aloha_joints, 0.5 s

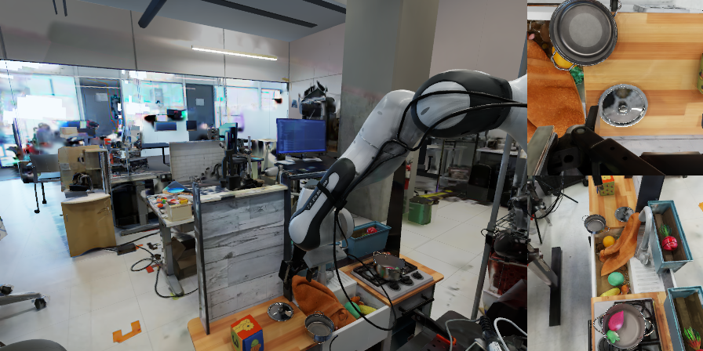R joints 14 37 -4 -115 11 160 0, 618 117 345, 12 6 -99, -3 100 6, 89. Camera 8 585 886, 85 -47 -22, -49 -87 0
[0.253, 0.640, -0.063, -2.009, 0.196, 2.799, -0.004, 1.00]

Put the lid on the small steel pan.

[0.312, 0.933, -0.137, -1.745, 0.185, 2.855, 0.095, 1.00]
